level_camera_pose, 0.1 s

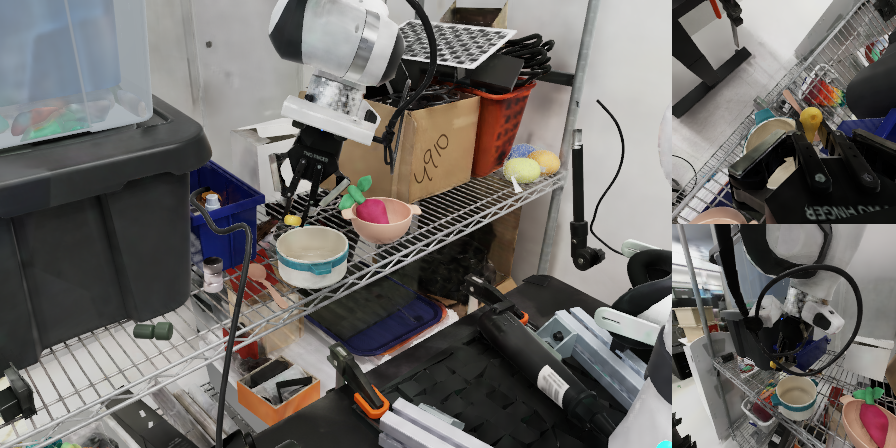R -67 420 807, -32 90 -30, -95 -30 13, 25. Camera 555, 0 47 88, 100 0 0
R483605452468590470405470513025

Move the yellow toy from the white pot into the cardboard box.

R485605451472591471404474511000
